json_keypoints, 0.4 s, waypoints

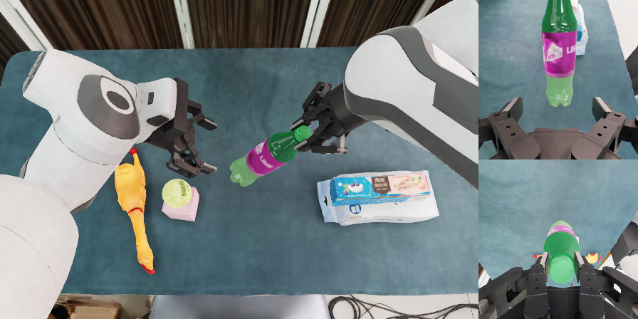R 439 -77 296, -5 52 -85, -98 -20 -6, 30. L 425 93 249, 6 -65 -76, -100 -9 -1, 85. Camera 133 11 875, 39 4 -92, 7 -100 -1
{"right": {"points": [444.6, -139.1, 398.9, 463.2, -72.2, 297.9, 414.0, -82.1, 294.7]}, "left": {"points": [417.1, 170.8, 340.3, 372.5, 88.3, 248.9, 477.0, 97.9, 249.5]}}

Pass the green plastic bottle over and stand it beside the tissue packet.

{"right": {"points": [402.9, -107.6, 395.3, 412.3, -86.1, 277.2, 392.3, -90.4, 276.6]}, "left": {"points": [393.4, 201.0, 383.2, 343.7, 169.0, 266.5, 447.9, 178.1, 266.4]}}
